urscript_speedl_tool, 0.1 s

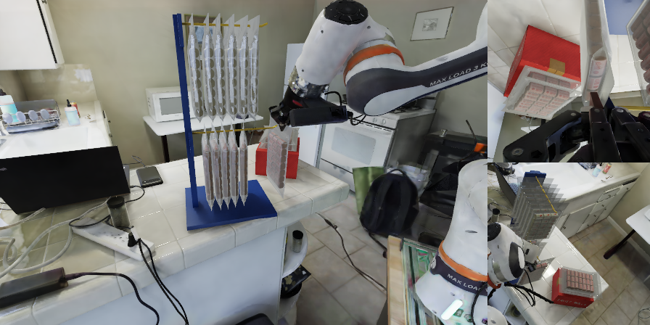R 119 197 678, -16 76 62, -97 0 -25, 5. Camera 466, 0 42 91, 100 0 0

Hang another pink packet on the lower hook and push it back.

speedl(in_tool([0.002, 0.029, 0.004, 0.00, 0.00, 0.00]), a=5)
rq_move(255)
